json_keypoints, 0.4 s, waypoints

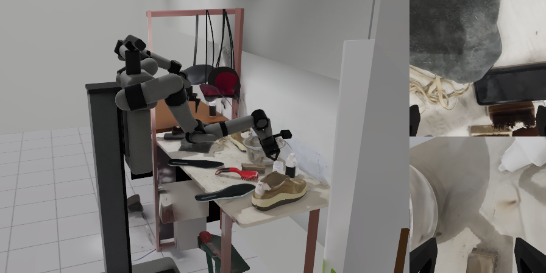R 593 -104 102, 47 26 -84, -14 -92 -36, 59. L 357 405 200, 0 0 -100, -87 49 0, 89. Camera -363 -1632 837, 35 87 -34, 93 -37 0
{"right": {"points": [536.5, -134.7, 203.2, 598.2, -67.3, 116.1, 587.3, -140.1, 87.7]}, "left": {"points": [357.0, 405.1, 320.0, 309.6, 432.4, 200.0, 404.8, 378.5, 200.0]}}

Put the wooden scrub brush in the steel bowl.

{"right": {"points": [523.4, -126.1, 198.6, 581.2, -56.9, 109.8, 572.4, -131.9, 82.1]}, "left": {"points": [357.1, 405.3, 320.2, 309.7, 432.6, 200.2, 404.9, 378.8, 200.2]}}
